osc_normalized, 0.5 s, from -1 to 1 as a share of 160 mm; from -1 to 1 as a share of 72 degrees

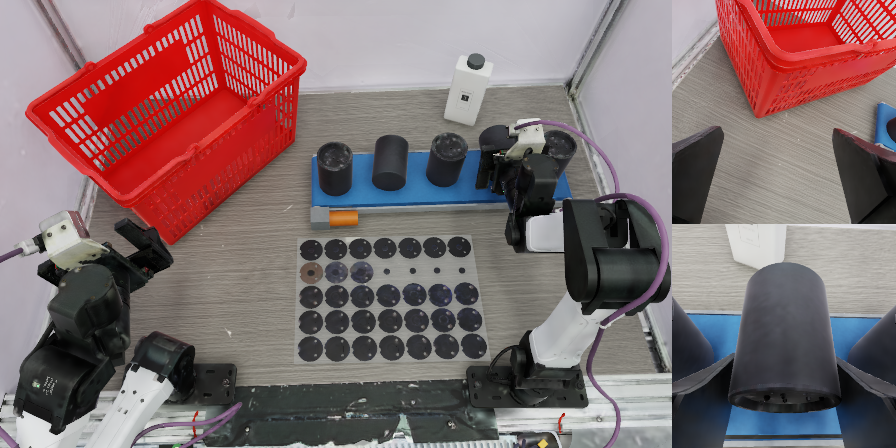R 429 -307 97, 96 1 -27, 3 -100 6, 72. L 152 345 263, 93 30 -22, 35 -89 29, 87. Camera -201 4 945, 50 3 -87, 1 -100 -2

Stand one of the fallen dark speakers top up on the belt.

[-0.014, -0.079, 0.120, -0.324, 0.203, 0.339, -0.32, 0.000, 0.000, 0.000, 0.000, 0.000, 0.000, -1.00]
